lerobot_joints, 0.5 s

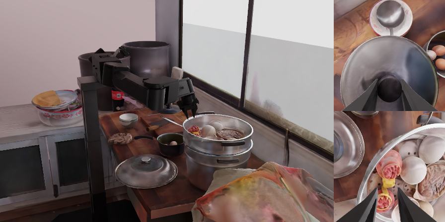R joints -80 79 85 -110 -62 45 60, 349 -349 341, 26 12 -96, 96 -16 24, 30. L joints 37 -42 -54 112 50 19 -67, 430 152 238, 44 -30 -85, -57 -82 -1, 34. Camera -326 -1710 923, 35 87 -34, 93 -37 0
{"right_j1.pos": -80.0, "right_j2.pos": 78.7, "right_j3.pos": 85.2, "right_j4.pos": -110.4, "right_j5.pos": -62.0, "right_j6.pos": 45.2, "right_j7.pos": 60.3, "right_grip.pos": 30, "left_j1.pos": 36.7, "left_j2.pos": -42.3, "left_j3.pos": -54.1, "left_j4.pos": 111.8, "left_j5.pos": 50.5, "left_j6.pos": 19.3, "left_j7.pos": -66.9, "left_grip.pos": 34}

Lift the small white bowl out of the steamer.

{"right_j1.pos": -82.8, "right_j2.pos": 71.9, "right_j3.pos": 83.5, "right_j4.pos": -91.3, "right_j5.pos": -53.2, "right_j6.pos": 75.5, "right_j7.pos": 51.2, "right_grip.pos": 29, "left_j1.pos": 36.7, "left_j2.pos": -36.1, "left_j3.pos": -58.2, "left_j4.pos": 112.7, "left_j5.pos": 46.6, "left_j6.pos": 21.8, "left_j7.pos": -68.6, "left_grip.pos": 30}
